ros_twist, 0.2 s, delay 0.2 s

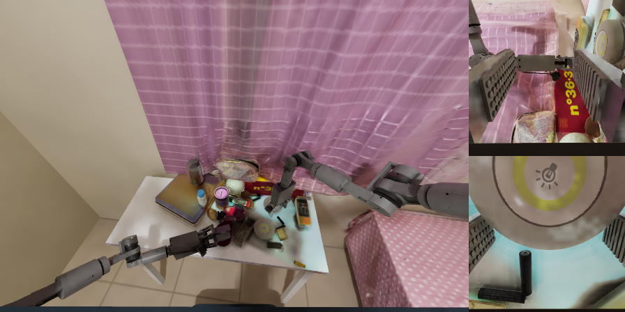R 546 -207 9, -1 0 -100, 54 -84 -1, 78. L 382 29 134, 32 -95 1, -1 -1 -100, 45. Base. Camera 58 0 825, 73 0 -68, 0 -100 0

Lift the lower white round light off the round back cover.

right_twist: {linear: {x: -0.038, y: -0.017, z: 0.074}, angular: {x: -0.01, y: 0.02, z: 0.08}}
right_gripper: {position: 0.081}
left_twist: {linear: {x: 0.000, y: 0.000, z: 0.000}, angular: {x: 0.00, y: 0.00, z: 0.00}}
left_gripper: {position: 0.046}
cmd_vel: {linear: {x: 0.000, y: 0.000}, angular: {z: 0.00}}
